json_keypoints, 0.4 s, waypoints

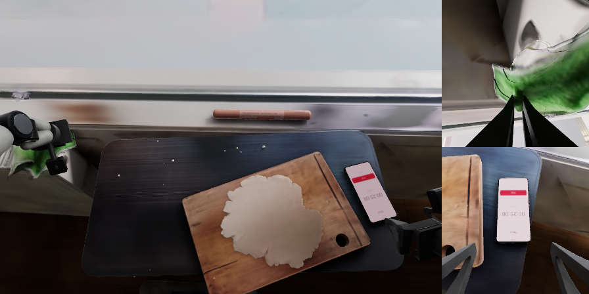R 331 -528 99, 64 18 -75, 28 -96 1, 89. L 552 387 17, 34 33 -88, -38 90 19, 9. Camera 170 -152 750, 45 6 -89, 5 -100 -5
{"right": {"points": [253.9, -549.5, 188.3, 315.5, -475.2, 98.4, 346.0, -580.0, 99.0]}, "left": {"points": [512.0, 348.0, 122.7, 546.8, 400.2, 19.4, 557.7, 374.2, 14.0]}}

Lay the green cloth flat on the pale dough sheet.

{"right": {"points": [253.8, -549.5, 188.1, 315.4, -474.8, 98.3, 346.1, -580.4, 98.9]}, "left": {"points": [473.6, 347.2, 254.7, 533.3, 385.6, 157.1, 542.9, 362.6, 157.1]}}
